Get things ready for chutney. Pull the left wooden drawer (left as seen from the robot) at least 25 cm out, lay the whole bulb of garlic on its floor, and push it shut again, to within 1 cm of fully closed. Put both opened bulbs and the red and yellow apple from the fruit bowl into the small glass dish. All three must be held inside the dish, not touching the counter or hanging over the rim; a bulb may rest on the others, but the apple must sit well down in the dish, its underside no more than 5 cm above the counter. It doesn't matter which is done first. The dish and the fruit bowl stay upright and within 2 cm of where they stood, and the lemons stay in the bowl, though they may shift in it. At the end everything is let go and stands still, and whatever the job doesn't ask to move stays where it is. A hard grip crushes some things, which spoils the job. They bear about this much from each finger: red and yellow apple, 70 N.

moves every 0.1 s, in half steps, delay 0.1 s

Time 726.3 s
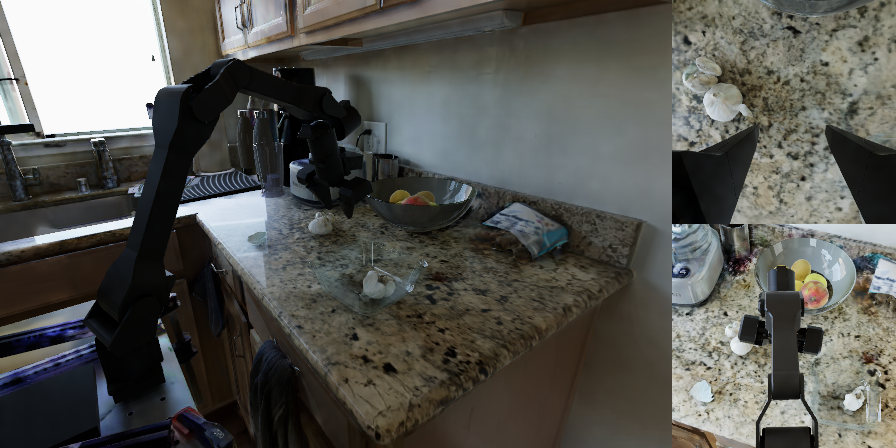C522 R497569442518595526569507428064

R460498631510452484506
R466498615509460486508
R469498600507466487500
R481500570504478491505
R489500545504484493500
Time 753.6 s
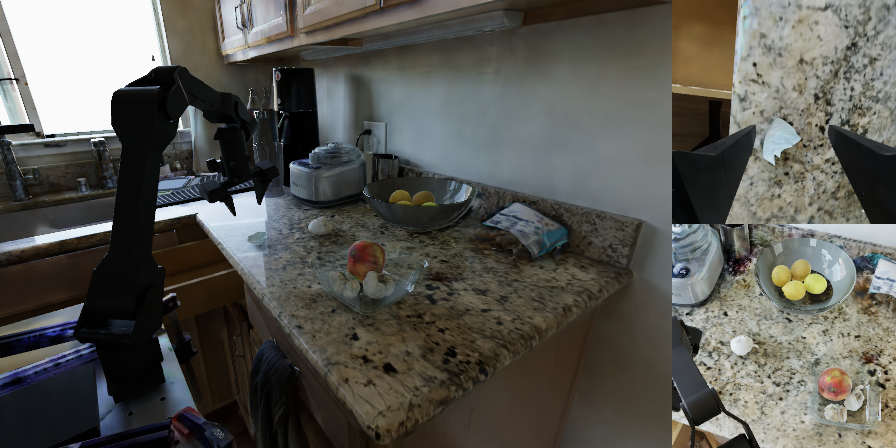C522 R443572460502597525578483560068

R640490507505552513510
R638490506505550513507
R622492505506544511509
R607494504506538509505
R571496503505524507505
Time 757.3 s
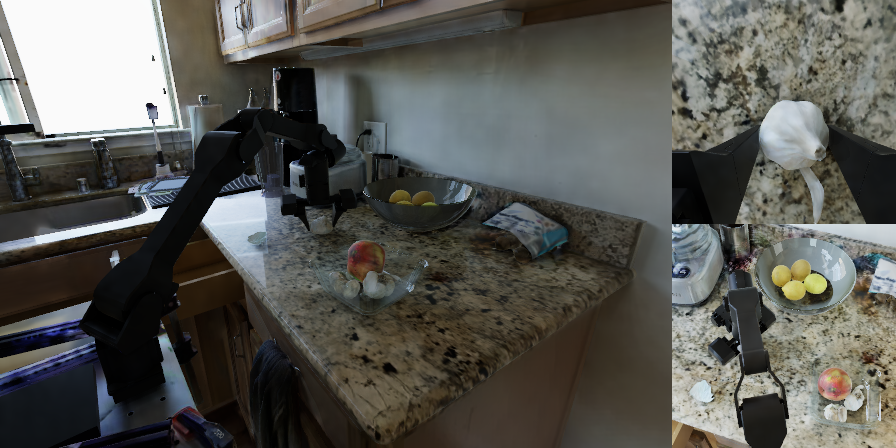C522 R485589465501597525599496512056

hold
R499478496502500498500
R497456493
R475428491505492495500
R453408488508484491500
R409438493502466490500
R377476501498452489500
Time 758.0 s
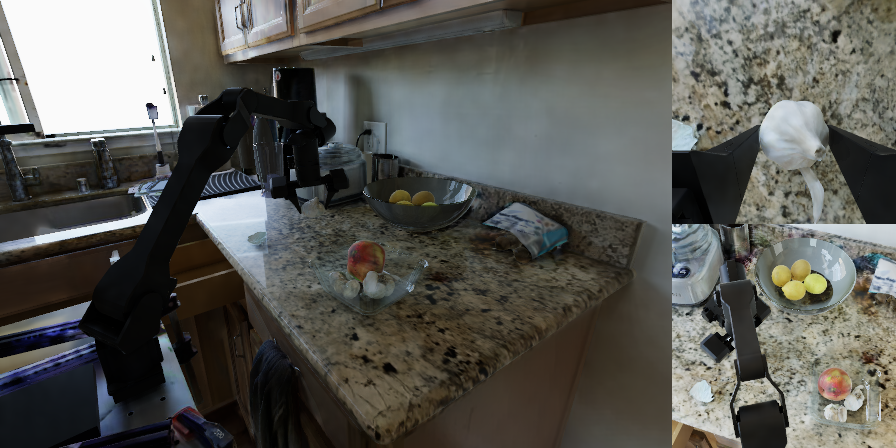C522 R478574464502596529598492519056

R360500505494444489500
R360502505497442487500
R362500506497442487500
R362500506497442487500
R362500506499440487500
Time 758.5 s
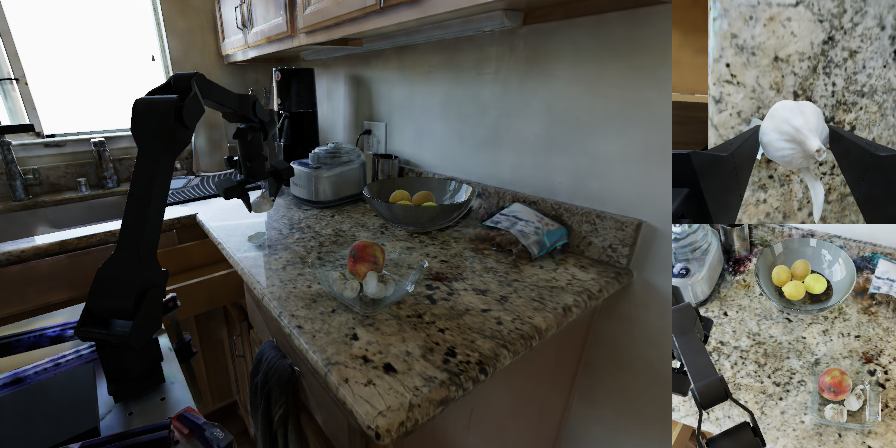C522 R441573465498597526572484567056

R360500505499440487500
R362502504499440487500
R362498506501440488500
R362504506501442488500
R364508506501442486500
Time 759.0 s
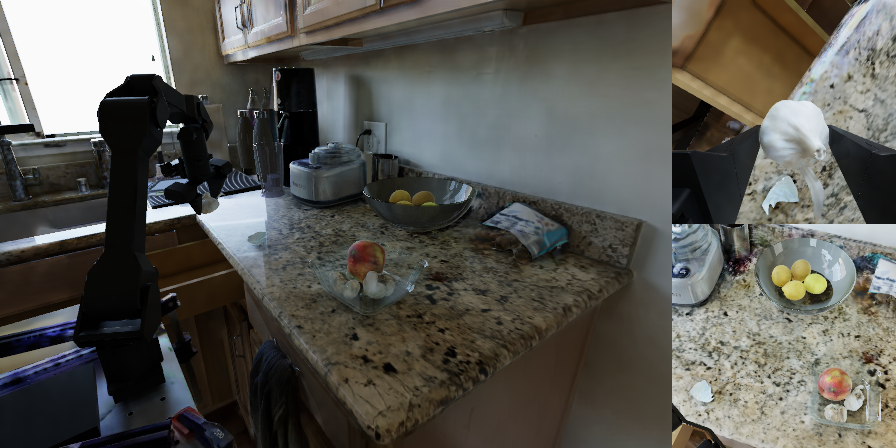C522 R406573466493597524527479594056

R377540503497448487500
R391568504494454489500
R428606501491472492500
R461628502489486494500
R485630501489496496500
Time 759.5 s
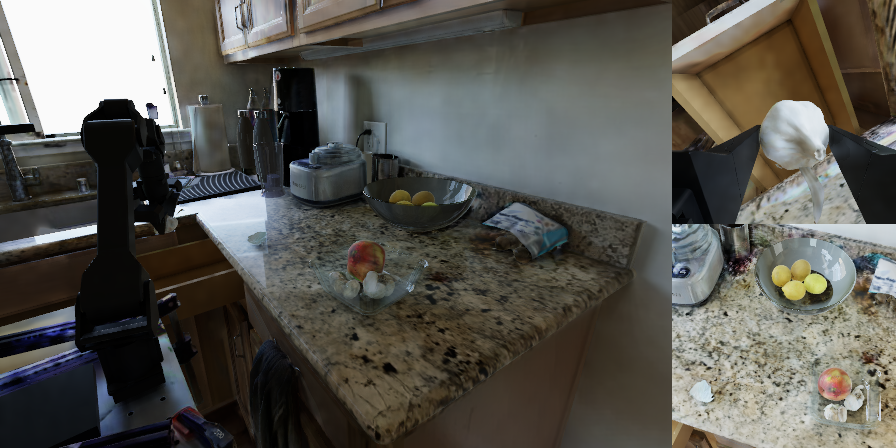C522 R383589466494598517493483598056

R490622500491496496500
R494588499493498496500
R496562499
R500528502
R500508502
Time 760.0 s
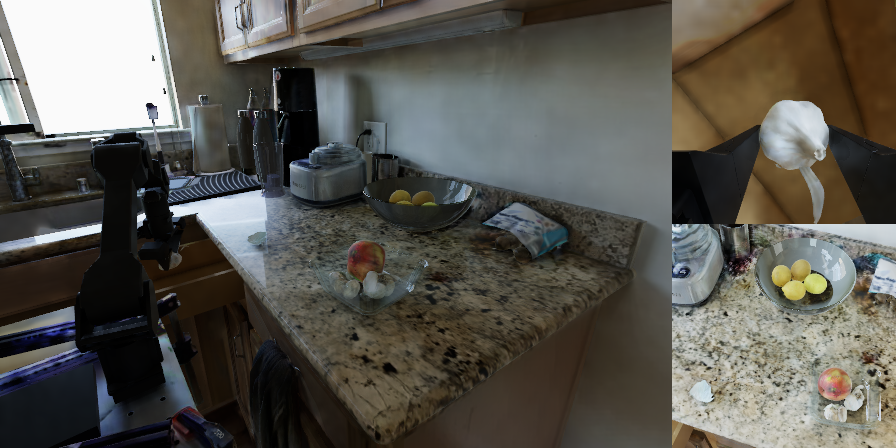C522 R382612465497599510491490599056

hold
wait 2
R500514502
R500532502
R500554500
R500566500
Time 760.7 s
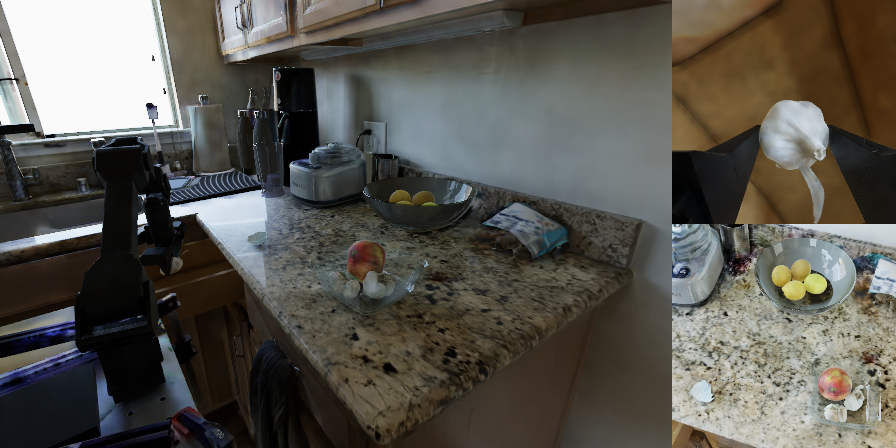C522 R382618465497599511491489599056

R500556502
R500544502
R500532502
R500530500
R500516500500500500523
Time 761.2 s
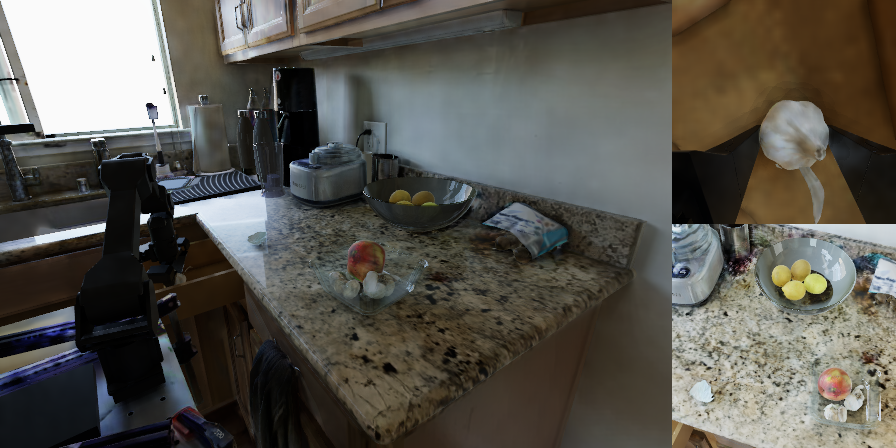C522 R382628465497599510491489599056

R500508500498500500523
R500502500500500500514
hold
hold
hold
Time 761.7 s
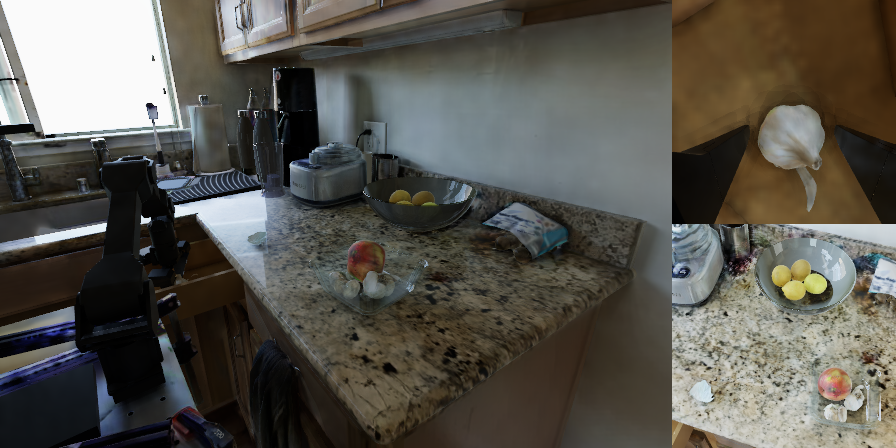C522 R382630465497599510491489599079

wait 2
R500480500
R500462498
R500436498
R500422498
R497400495500498500500
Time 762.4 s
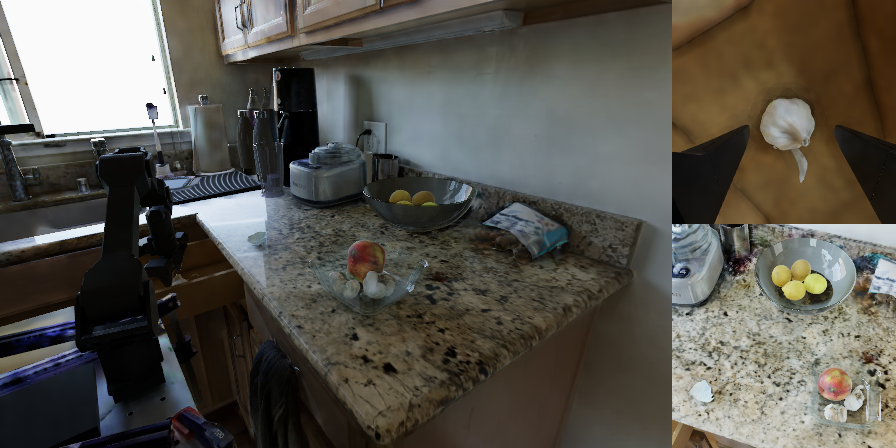C522 R382621465497599510491489599079

R492388490
R466392475501490496495
R445402462504484493495
R415444446507476487490
R401480434508472483490
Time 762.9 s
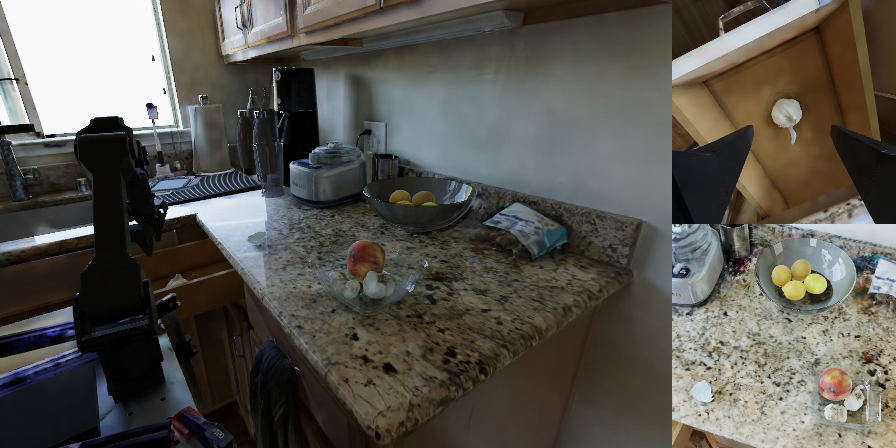C522 R374596460499599512482488598071

R394502431510468482490
R394506431512468484490
R395514433513468484490
R395524433513470484490
R427564456513478486490
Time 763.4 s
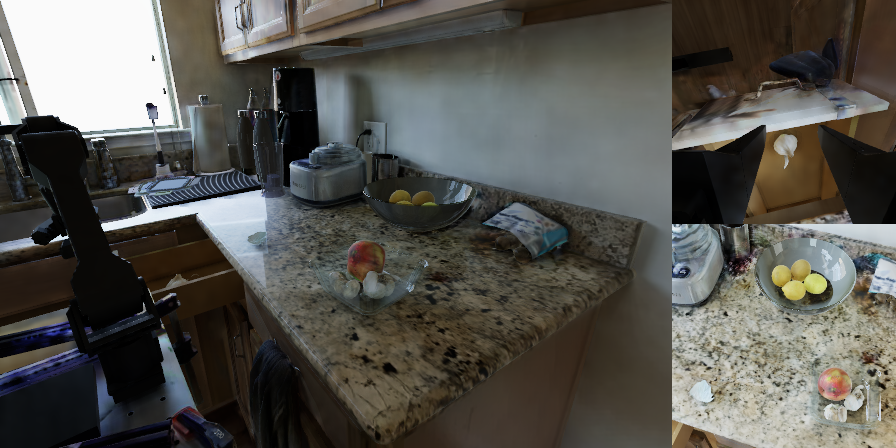C522 R348597443509597523454484587046

R458600477511488488490
R490616498506496489490
R501610504506500493490
R505580507505502497490
R505558503503502496490
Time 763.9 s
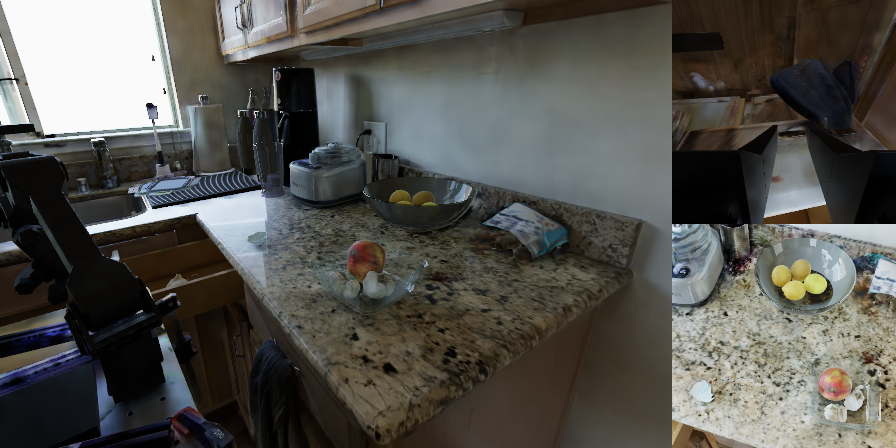C522 R340620438515594531445482582022

R502528500500500498491
R500510502500500500495
R500500502500500500493
hold
hold
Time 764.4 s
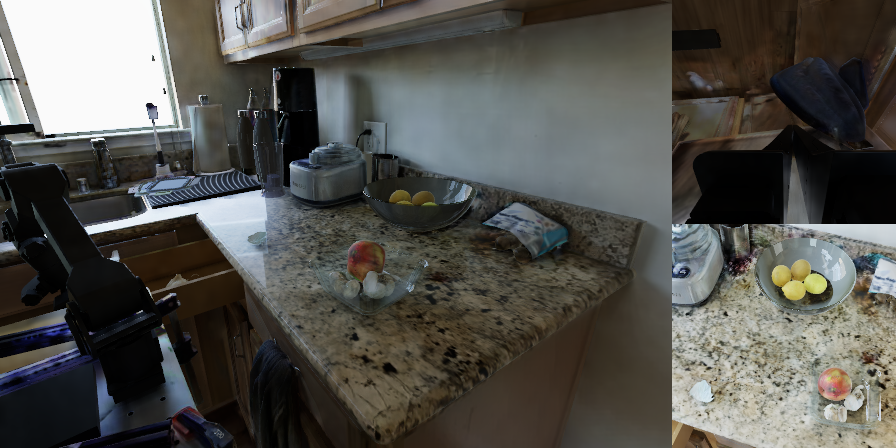C522 R341625439516594531445482582000

hold
R515502507
R529502516
R547500530502500498500
R554500536
R572498548503500496500
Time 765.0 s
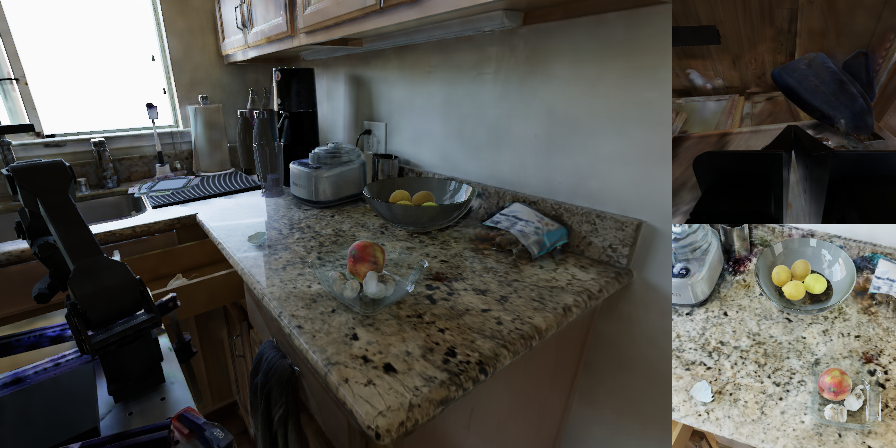C522 R347625442515594531444482581000

R594498560503504495500
R599498564503504495500
R599498564503502495500
R595498563505502495500
R595498563505502495500
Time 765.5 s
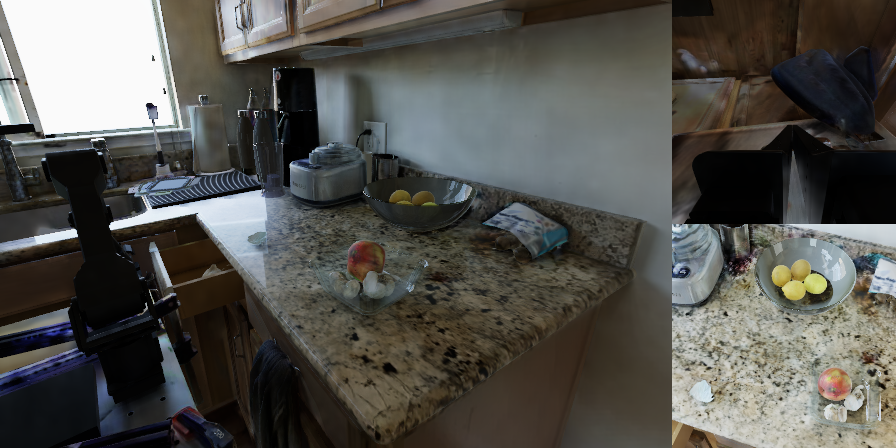C522 R368626455519593532445483582000

R596496561506502493500
R596496561506502493500
R588496557506502493500
R581494554506504493500
R566496545506502493500
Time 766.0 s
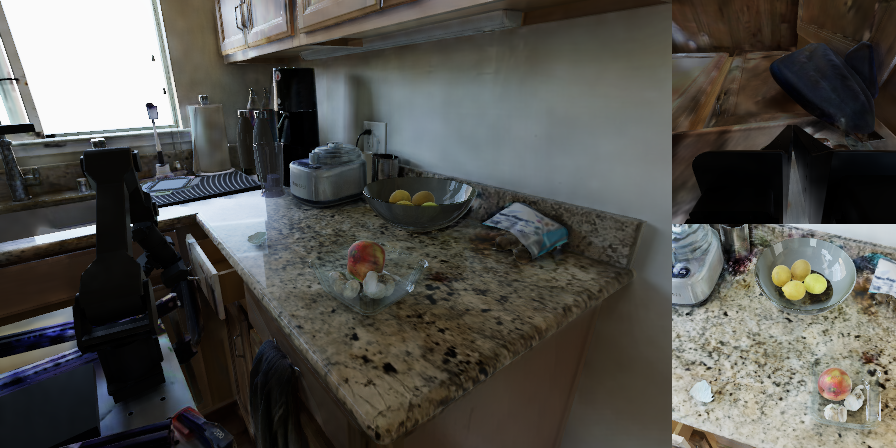C522 R389626469523591535445482582000

R555496538506502493500
R543496529505502495500
R532496523
R526494520503500496500
R526494520
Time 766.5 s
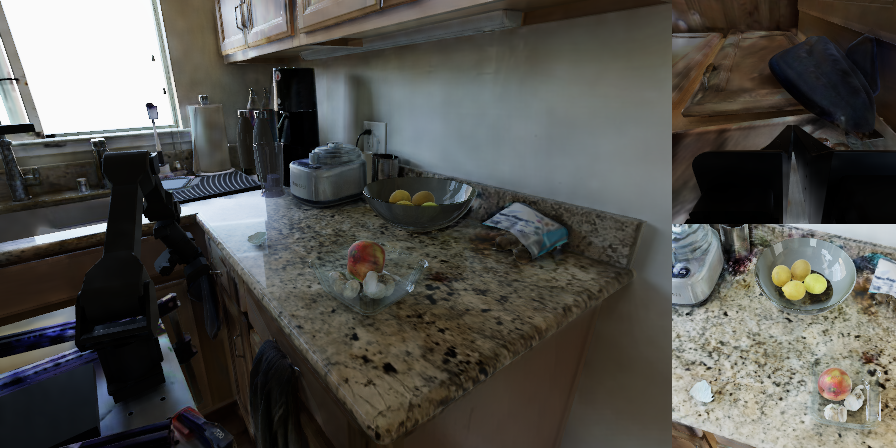C522 R400626477526589537445482582000

R518498514
R507498508502502500496
hold
R502496502
R502496502502500498505
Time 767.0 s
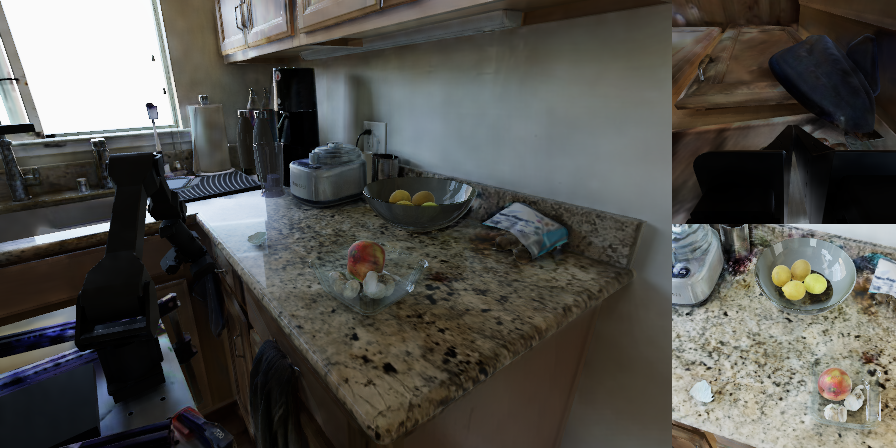C522 R403626478527589537445482582000

R502496502
R502496502
hold
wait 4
R486496491500500502500
R469490481
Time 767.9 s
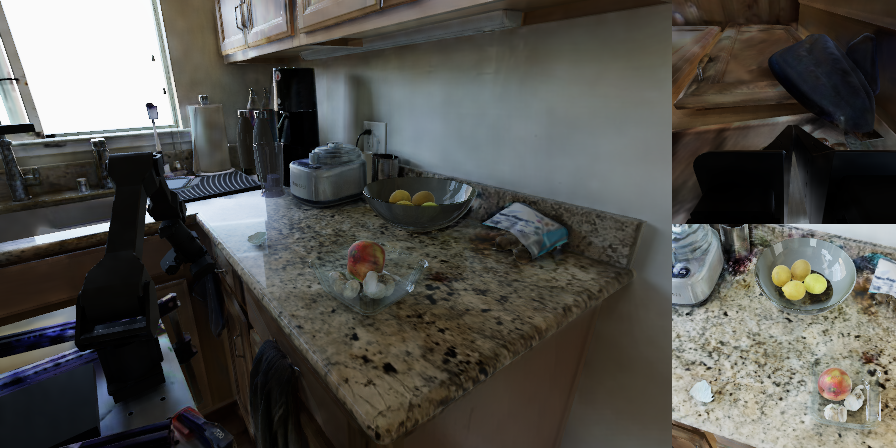C522 R403626478527588538445482582000

R459470473497500504528
R454458468495498503528
R458440469495498503540
R459430469497498504538
R467442473498498502540
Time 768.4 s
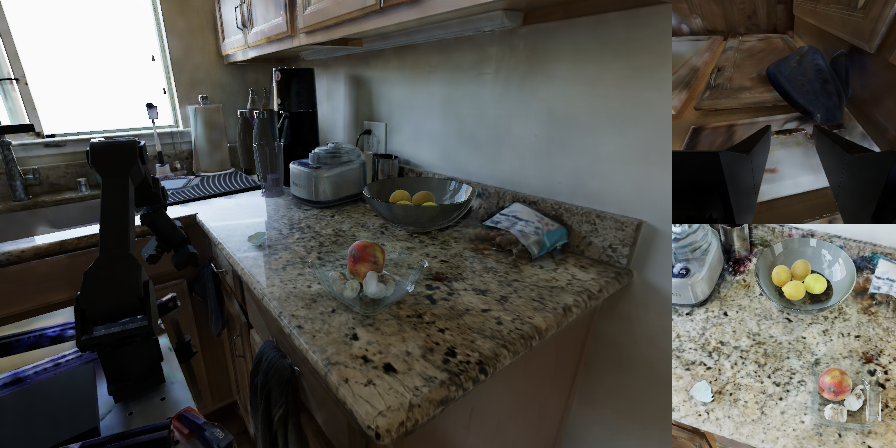C522 R394614473526589538446481582049

R476460479496498501525
R486486489498500502511
R497498495
R499504496
R501506494
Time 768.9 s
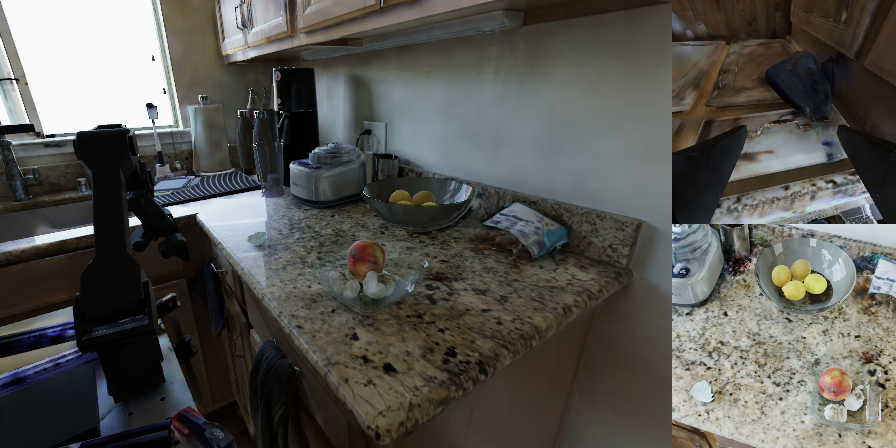C522 R390606471525589538446481582084

R499506496
R498504498
hold
hold
hold
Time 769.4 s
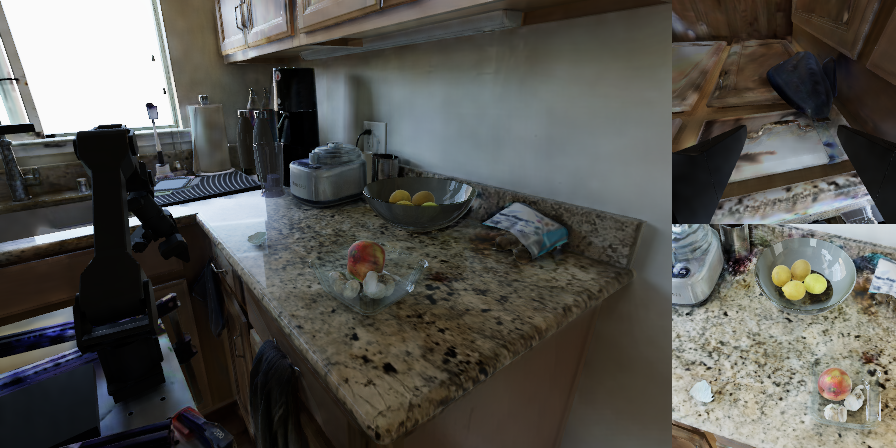C522 R390606470525589537446481582084

hold
hold
hold
hold
hold
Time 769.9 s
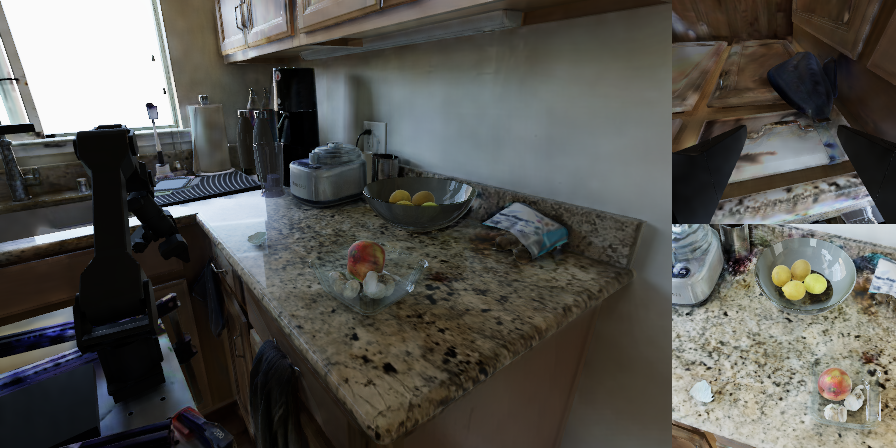C522 R390606470525589537446481582084

hold
hold
hold
hold
hold
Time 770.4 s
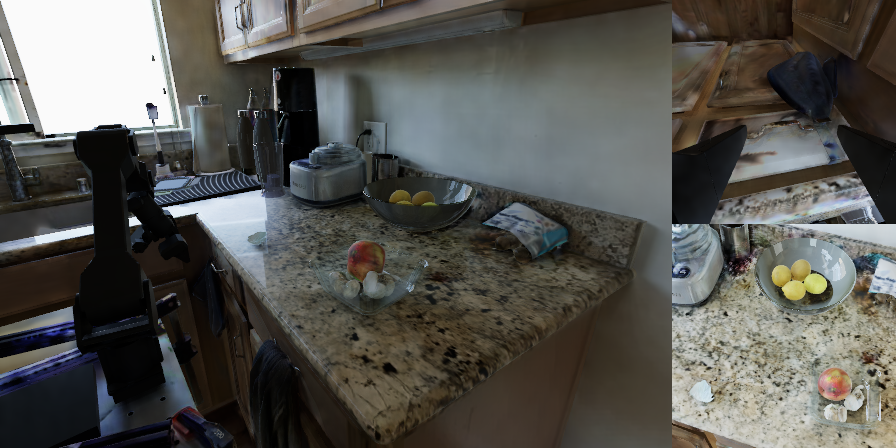C522 R390606470525589537446481582084

done
